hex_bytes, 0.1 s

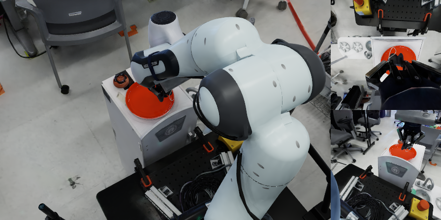R -8 977 711, 0 100 0, -81 0 -59, 27. Camera 1068, 0 84 55, 100 0 0

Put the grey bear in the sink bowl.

800800800800800800FFE
